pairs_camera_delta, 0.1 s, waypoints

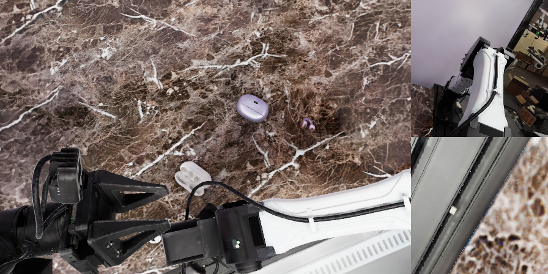R 17 193 711, -11 33 94, -79 -60 11, 43. L -52 77 408, 98 -20 -9, 9 76 -65, 40. Camera 753, 0 -19 -98

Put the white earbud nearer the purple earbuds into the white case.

R: position x=+2 y=+0 z=+3 rotation rx=+0.5 ry=+0.4 rz=-0.7 grip=-5 | L: position x=+0 y=+0 z=-1 rotation rx=-0.4 ry=-0.2 rz=+0.2 grip=+1
